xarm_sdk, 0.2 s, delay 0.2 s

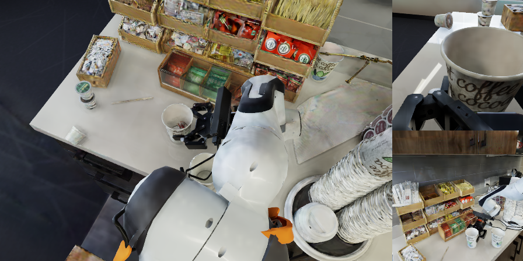R 554 171 56, -30 90 -32, 95 31 -1, 77. Camera 196 -82 848, 41 22 -88, 46 -89 0
arm.set_servo_cartesian([553.6, 171.1, 56.4, -177.4, -71.2, 105.6])
arm.set_gripper_position(745)

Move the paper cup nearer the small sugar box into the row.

arm.set_servo_cartesian([551.0, 172.4, 76.8, -178.7, -70.0, 107.0])
arm.set_gripper_position(752)
